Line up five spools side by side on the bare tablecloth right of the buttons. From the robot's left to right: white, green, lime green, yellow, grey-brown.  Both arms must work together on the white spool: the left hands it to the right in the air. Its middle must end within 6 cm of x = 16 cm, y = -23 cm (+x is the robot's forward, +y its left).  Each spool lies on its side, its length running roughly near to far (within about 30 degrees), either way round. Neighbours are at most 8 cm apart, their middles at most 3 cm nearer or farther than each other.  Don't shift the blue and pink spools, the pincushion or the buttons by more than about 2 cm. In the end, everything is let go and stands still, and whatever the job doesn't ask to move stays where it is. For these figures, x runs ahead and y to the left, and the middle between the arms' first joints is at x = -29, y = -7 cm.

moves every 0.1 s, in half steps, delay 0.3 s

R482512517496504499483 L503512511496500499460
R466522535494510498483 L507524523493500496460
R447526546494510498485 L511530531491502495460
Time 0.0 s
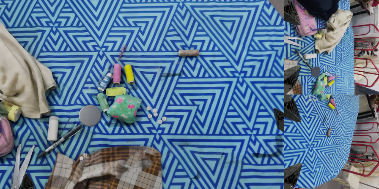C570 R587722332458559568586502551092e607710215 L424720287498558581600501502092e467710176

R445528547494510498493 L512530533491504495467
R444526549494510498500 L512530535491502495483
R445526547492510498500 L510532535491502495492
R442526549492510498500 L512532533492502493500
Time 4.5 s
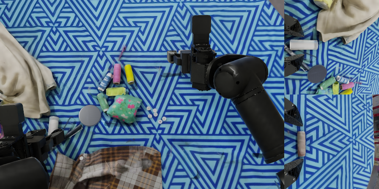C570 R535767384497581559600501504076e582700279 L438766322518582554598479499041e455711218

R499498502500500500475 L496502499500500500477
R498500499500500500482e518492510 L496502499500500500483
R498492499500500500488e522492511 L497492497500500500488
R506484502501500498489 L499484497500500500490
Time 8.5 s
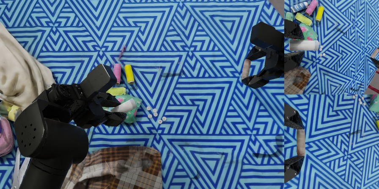C570 R573754362461591513520495598060e637665285 L489744330554582521545493411026e441698236

R545528483494466492490 L558500508503534503490
R533534488496468492490 L552500508503530503490
R518532491497472495490 L544500506503526503490
R516530495497480495490 L534500505501520503490
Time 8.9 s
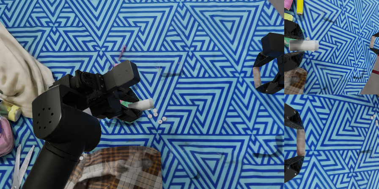C570 R582758357463593500493497600060e638665284 L500744332556583510523497403026e444695244

R511518499497490497490 L520500502500512500490
R504516499 L518500504500510500490
R502518501 L516500503501510503490
R502520501500498500490 L520498502502510501490
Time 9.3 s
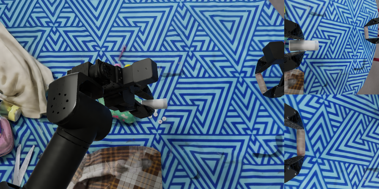C570 R585763355466594492476499597060e634667286 L507744333555583503508499400026e447692250

R503518499 L516500501502508501490e498484514
R503516499 L513502500500508500490e495482515
R503516497 L508502502501508503490
R503518497 L508502502501506503490
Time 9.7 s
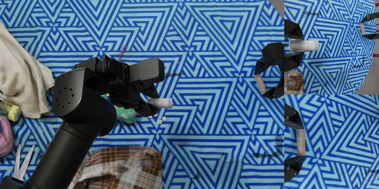C570 R585765356466594491474500597060e632668287 L510744333555584500502499400026e449691252

R503516497499498497490 L514498502500508500490
R501512498499498497514 L508498501
R501506498500500500512
R502502501500500500510
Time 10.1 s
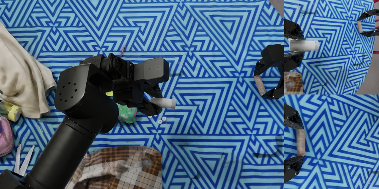C570 R586768356466594491474500597060e631669288 L513744334554584498496500400026e449688254

R503502499500500500505 Le493494502
Le493494502
hold
hold
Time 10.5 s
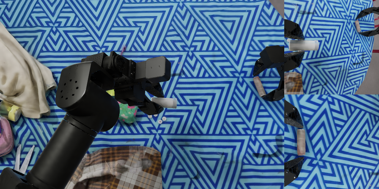C570 R586769356467594491473500596070e631670288 L514744334555584497495500400026e449688255

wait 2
R504468501
R506436502
R491420501500504506478
R474422496500508513478
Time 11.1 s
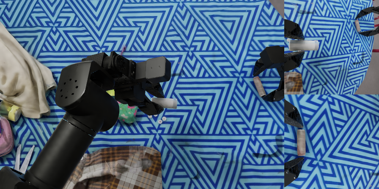C570 R586769355467594490473500596070e631669288 L514744334554584497494500400026e449687256

R461438485499508515481
R451448482500508513492
R442460477498506512500
R438464476498506514500
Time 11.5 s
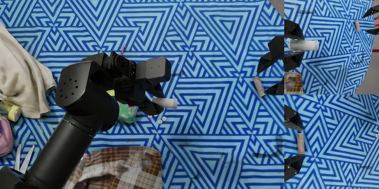C570 R583755354462592492477500597054e637664285 L514744334554584497494500400026e449687256

R437472475498508514500
R437476473498508512500
R434478470498506512500e506512487
R436476471498506512500e504514489
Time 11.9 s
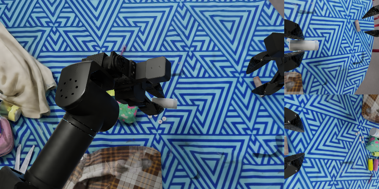C570 R572747351453588493483499599050e641662283 L514744334554584497494500400026e449687256

R431478472499508515500
R431478472499508515500
R436480471498506514500
R437478473498506512500
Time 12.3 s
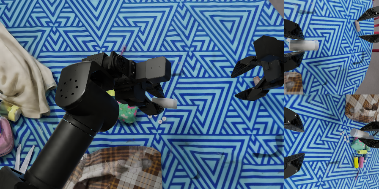C570 R559742346445583496490498599050e642663281 L514744334554584497494500400026e449687256

R433480472498508512500
R430480471498506514500
R458490480498502508500
R465492485498504506500
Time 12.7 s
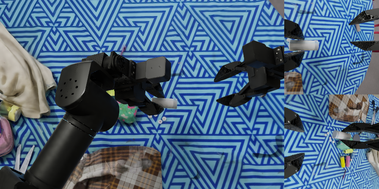C570 R546738341437578499496498600050e642664280 L514744334554584497494500400026e449687256

R461492485499506508500
R454490479499502510500e490524497
R475496488e492520498
R477500493499502504500
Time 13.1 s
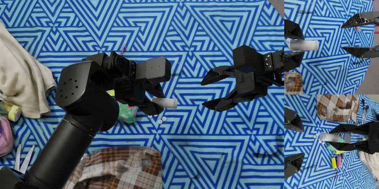C570 R537735338433574501500499600050e641666280 L514744334554584497494500400026e449687256

R478502495499504504500
R476502490
R482502492499502504500
R483502494
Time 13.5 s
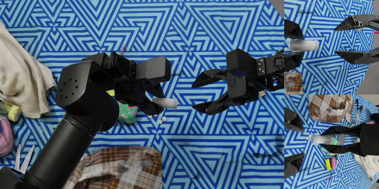C570 R532735336430571502502499600050e639669280 L514744334554584497494500400026e449687256

R485502493
R487502496499500502500
R487502496
R487502494499502504500
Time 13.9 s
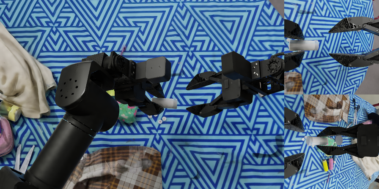C570 R528735335428570503504500600050e638671280 L514744334554584497494500400026e449687256

R491502495
R495500496
R498498499
hold
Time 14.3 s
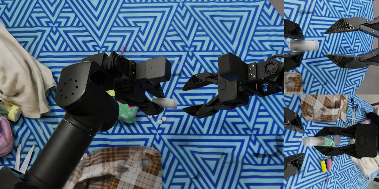C570 R526736334427569503505500600050e638672280 L514744334554584497494500400026e449687256

R488510498
R480520498500502500500
R478524497
R488518498
R491514501
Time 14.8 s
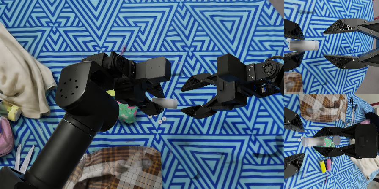C570 R525736334427568504505500600050e637673280 L514744334554584497494500400026e449687256

R491514501
R492514499
R493512502
R493510502501502498500
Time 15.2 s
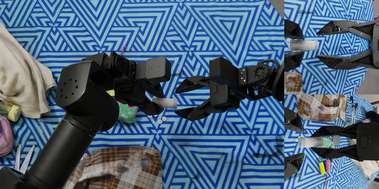C570 R522739334427568504505500600050e635675281 L514744334554584497494500400026e449687256

R491510501
R492508499
R496506499500500500466
R499504502500502500466
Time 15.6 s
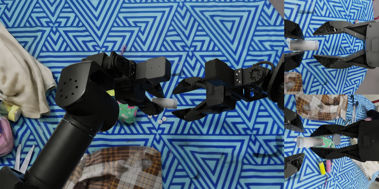C570 R520741334427569505506500600050e633676281 L514744334554584497494500400026e449687256

R501504503500500500473
R500502500498500499489
R500502500500500500489
R502502501500500500489
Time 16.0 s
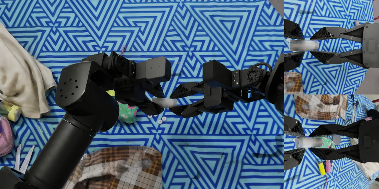C570 R519742334427568505507500600027e632677282 L514744334554584497494500400026e449687256

hold
hold
hold
L500500500500500500525
L500500500500500500525
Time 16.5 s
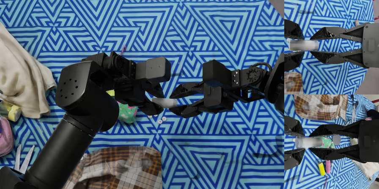C570 R519742334427568505506500600026e632677282 L514744334554584497494499400026e448687256

R520500498500502500490 L487478502500500500521
R539500498500506500490 L472456502500498500509
R540500498500518500490 L457446503505482497500
R528500498500528500490 L454448500508470494500
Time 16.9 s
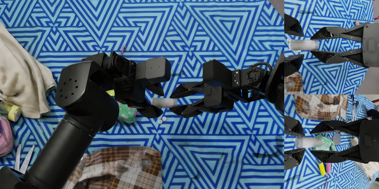C570 R520742334427568505507500600026e633677281 L513743333554584496494499400045e448687255

R521504494498532499490 L448462485507464492500
R520506496497532501490 L444470480507464492500
R521508499499532502490 L440480472507464492500
R523512499500532500490 L440482470507464490500
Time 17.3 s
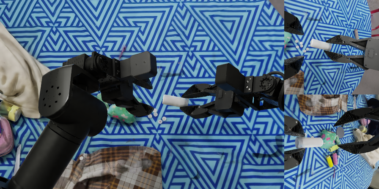C570 R527743335429569516522499598027e639675277 L505733334556582507509503400050e441688250

R520514498498530499490 L439488468506464489500
R517516499497530501490e504526470 L437492467505464491500
R513518500499532502490e498532468 L440494466507464492500
R508520494499532502490 L440496464507464492500
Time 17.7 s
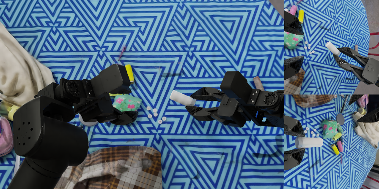C570 R532745336435569533545499589027e642676271 L494729329557578526534506406050e434693236

R504522493497532501490 L438498463505464491500
R501522496499532502490 L438498465505464491500
R497522497499532502490 L438498465505462491500
R498524493497532503490 L440500464506462489500
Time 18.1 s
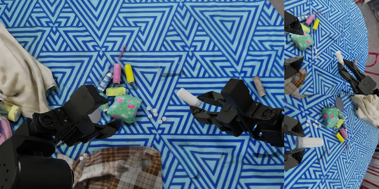C570 R536749337444569546562499578027e642680267 L483727324553574542555508417050e432698222

R497522495499532504490 L438498463507464490500
R501526496499532502490 L436500465507462492500
R497528495497532501490e455556462 L436500465505462491500
R497528497497534501490e450556461 L438500463505462491500
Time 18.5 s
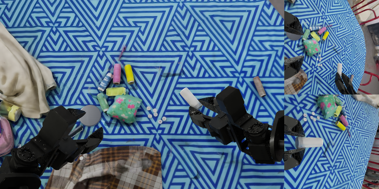C570 R537754338458568559581499559027e637689261 L470726317543568560577507436050e438705204

R497526497499532502490 L442500466505464491500
R499520497499526502490 L452500472504470493500
R497518495497520501490 L459500476504476495500
R496510499500510500490 L475500486503488497500
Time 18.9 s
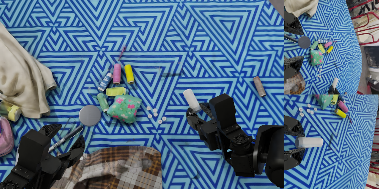C570 R537759338473568568593499538027e629699255 L457726311530562572591505458050e448709192

R496512499 L481502488501490496500
R500516500 L479502487501488496500
R499516497 L479502487501488498500
R497512497 L482502490501490498500e509498486
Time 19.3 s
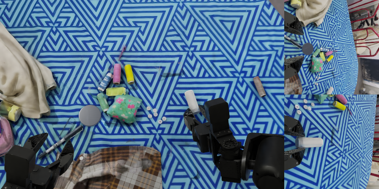C570 R537762338480568570596500527027e624703252 L451725307522560577596503471050e456711186

R496510499 L486500491501492498500
R498510499 L486502491501492498500
R498508499 L488502492501492498500
R499508497 L490502493501494498500
